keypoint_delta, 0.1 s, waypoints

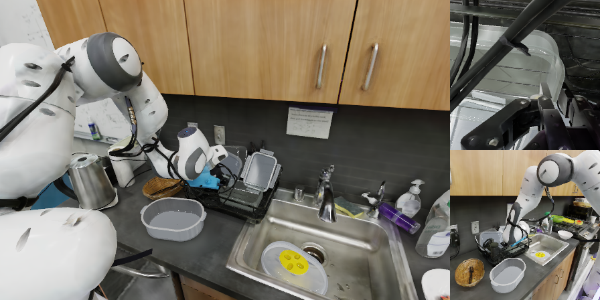R -41 598 772, 30 92 27, -89 17 43, 16. Camera 820, -2 47 88, 100 5 0

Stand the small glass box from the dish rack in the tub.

R500500500487503508516497494
